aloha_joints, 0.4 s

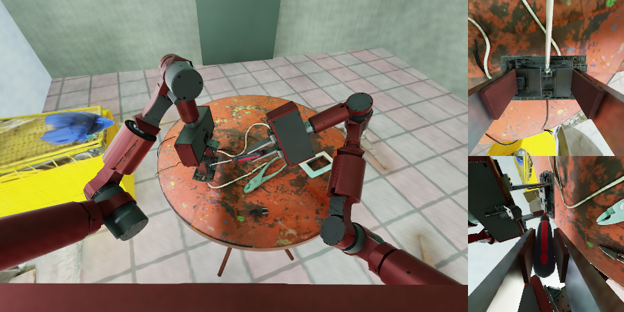R joints 144 -108 -61 -68 38 127 26, 499 -52 145, -19 89 -42, -20 -46 -87, 19. L joints -134 -111 130 -88 -29 126 39, 520 82 81, -5 -16 -99, -98 19 2, 60. Torso joints 414. Base. Head 0 49. Camera 94 0 590, 67 0 -75, 0 -100 0
[-2.341, -1.935, 2.269, -1.528, -0.501, 2.194, 0.686, 0.65, 2.513, -1.885, -1.065, -1.193, 0.663, 2.215, 0.455, 0.21, 0.414, 0.000, 0.000, 0.000, 0.000, 0.849]

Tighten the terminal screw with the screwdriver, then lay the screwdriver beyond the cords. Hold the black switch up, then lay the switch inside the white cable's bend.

[-2.341, -1.935, 2.269, -1.528, -0.501, 2.194, 0.686, 0.21, 2.467, -1.928, -0.966, -1.234, 0.643, 2.205, 0.664, 0.00, 0.414, 0.000, 0.000, 0.000, 0.000, 0.848]
